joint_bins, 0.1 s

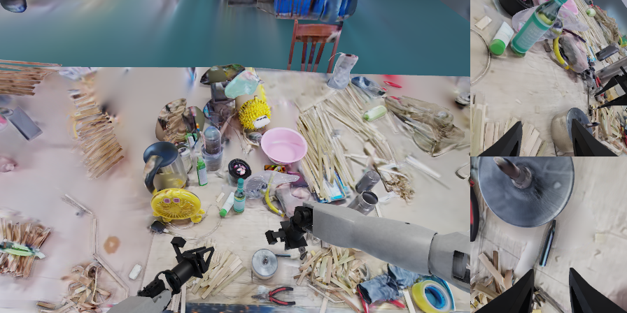R joints -43 -39 91 77 1 -20 49, 439 -147 101, -14 18 -97, 97 24 -9, 31. L joints -15 40 -34 -92 67 -2 12, 399 142 171, 70 -60 -38, -26 -71 65, 43. Torso joints -123. Base. Camera 163 60 1009, 61 -2 -79, 0 -100 2

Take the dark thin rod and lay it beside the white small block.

128 128 128 128 128 128 128 91 128 128 128 128 128 128 128 124 128 128 128 128
